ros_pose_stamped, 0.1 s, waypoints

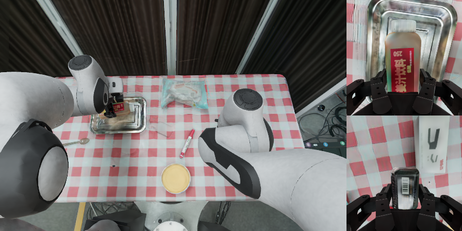R 427 -137 122, -1 -2 -100, -100 2 1, 44. L 509 338 70, 0 -1 -100, -95 -30 1, 53. Camera 182 8 884, 38 7 -92, 15 -99 -1
right_pose: {position: {x: 0.4270, y: -0.1374, z: 0.1222}, orientation: {x: 0.700, y: -0.714, z: 0.004, w: 0.009}}
right_gripper: {position: 0.0437}
left_pose: {position: {x: 0.5085, y: 0.3383, z: 0.0702}, orientation: {x: 0.806, y: -0.591, z: 0.002, w: 0.006}}
left_gripper: {position: 0.0534}

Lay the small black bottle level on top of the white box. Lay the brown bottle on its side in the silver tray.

right_pose: {position: {x: 0.3727, y: -0.2085, z: 0.1228}, orientation: {x: 0.710, y: -0.704, z: -0.002, w: 0.000}}
right_gripper: {position: 0.0041}
left_pose: {position: {x: 0.5053, y: 0.3287, z: 0.0549}, orientation: {x: 0.773, y: -0.634, z: -0.003, w: -0.001}}
left_gripper: {position: 0.0135}
